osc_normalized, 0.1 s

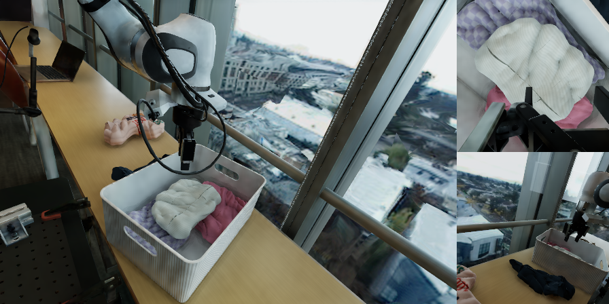R 581 40 202, 2 -3 -100, 37 93 -2, 67. Camera 304 -414 552, 61 63 -49, 78 -58 22

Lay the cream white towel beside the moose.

[0.006, -0.023, -0.002, 0.000, 0.000, 0.000, -0.53]
